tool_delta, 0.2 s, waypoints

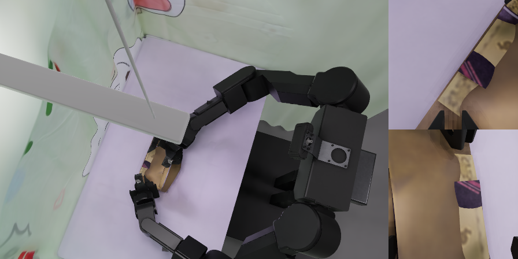R -139 1299 229, -61 71 -34, -78 -46 43, 90. L -201 1310 141, -20 63 75, 97 0 25, 13. Camera 1334, 0 97 25, 100 0 0

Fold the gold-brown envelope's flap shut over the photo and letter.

R503495494509502505499 L494503502499498500499
